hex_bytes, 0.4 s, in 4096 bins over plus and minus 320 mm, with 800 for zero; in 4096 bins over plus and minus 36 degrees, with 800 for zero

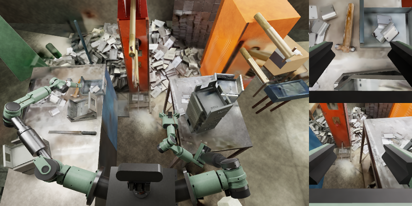R 113 1190 595, 2 56 83, 100 -1 -2, 68. L -642 1248 847, -2 88 48, 100 -1 5, 75. Camera 1385, 1 87 49, 100 -1 0

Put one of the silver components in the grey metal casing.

done
